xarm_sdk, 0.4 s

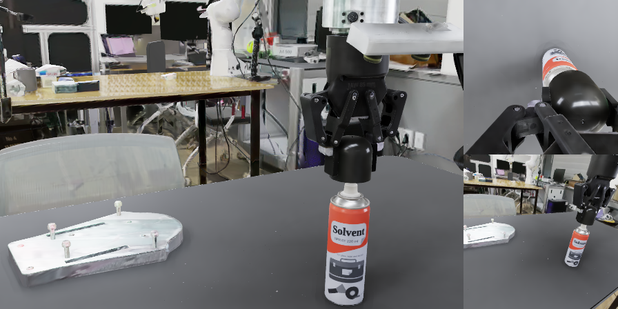R 359 0 192, -1 0 -100, 3 100 0, 52. Camera -153 378 375, 89 -37 -26, -38 -92 0
arm.set_servo_cartesian([358.8, -0.4, 192.3, -179.9, -0.7, 178.2])
arm.set_gripper_position(503)

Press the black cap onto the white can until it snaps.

arm.set_servo_cartesian([362.7, -5.7, 195.3, -179.9, -0.1, 179.7])
arm.set_gripper_position(114)
